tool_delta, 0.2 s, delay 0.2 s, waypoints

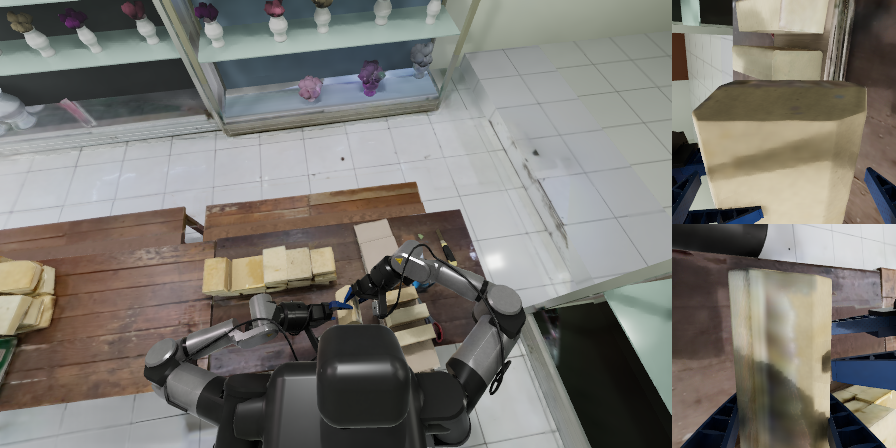R 46 1016 211, -55 76 -33, -80 -59 -3, 47. L 7 1013 173, 81 57 12, -55 81 -19, 101. Camera 1259, -1 89 45, 100 1 0

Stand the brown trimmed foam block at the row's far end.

R500501500500500500455 L500500495500500500501
